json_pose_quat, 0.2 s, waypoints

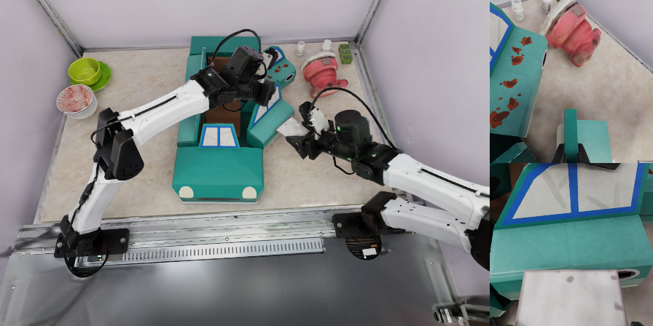R 250 -206 152, 64 58 -49, 66 -75 -4, 69. L 379 -140 187, 44 -65 -62, -68 -69 24, 9. Camera -150 -26 829, 42 -3 -91, -7 -100 0
{"right": {"position": [0.250, -0.206, 0.152], "rotation": [0.191, -0.813, -0.294, -0.465], "gripper": 0.069}, "left": {"position": [0.379, -0.140, 0.187], "rotation": [0.262, 0.851, -0.291, 0.349], "gripper": 0.009}}

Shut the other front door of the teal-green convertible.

{"right": {"gripper": 0.057}, "left": {"position": [0.383, -0.109, 0.188], "rotation": [0.223, 0.877, -0.198, 0.376], "gripper": 0.000}}
